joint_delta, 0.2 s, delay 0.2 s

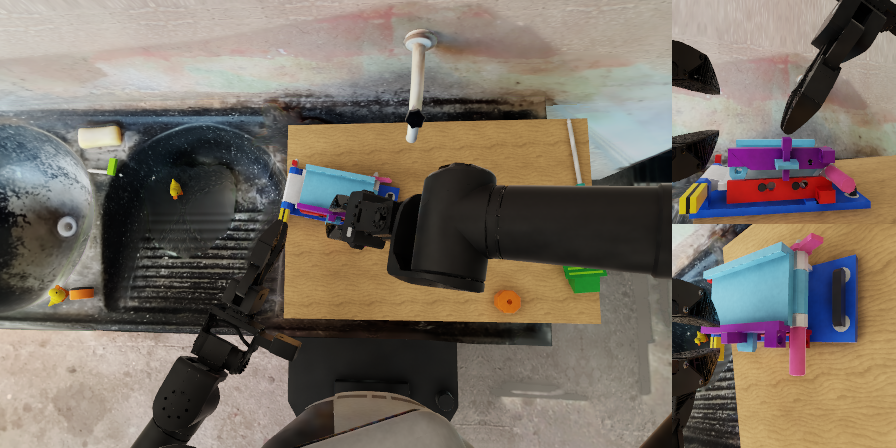R joints 58 -157 -59 -116 72 -32 7, 382 69 148, 15 48 -86, -98 21 -6, 21. L joints 47 41 -4 -137 -67 7 12, 364 162 161, 90 -44 1, 1 0 -100, 36. Camera 281 -5 890, 12 9 -99, 1 -100 -9

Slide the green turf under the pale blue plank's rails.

R400553463469452435448569 L500500500500500500500501
